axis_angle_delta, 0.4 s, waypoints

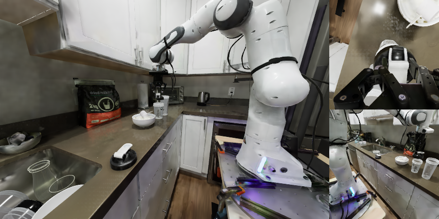R 596 -240 212, 1 -2 -100, 92 39 0, 44. Camera 236 522 284, 36 -90 -23, -93 -37 1

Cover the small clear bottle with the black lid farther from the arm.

position: 1.0 -0.5 -0.3; rotation: 0.48 0.29 0.83 1.7; gripper: 0.4
